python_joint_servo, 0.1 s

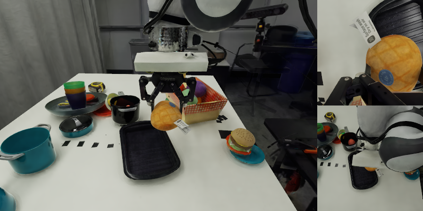R joints -5 19 -4 -120 2 140 82, 575 -81 147, -1 0 -100, 100 0 -1, 70. Camera 566 340 399, 7 -87 -48, -100 -8 0
arm.servo_j([-0.079, 0.335, -0.063, -2.099, 0.027, 2.445, 1.428])
arm.gripper.move(0.070)

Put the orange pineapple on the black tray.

arm.servo_j([-0.041, 0.465, -0.047, -1.995, 0.031, 2.480, 1.495])
arm.gripper.move(0.030)
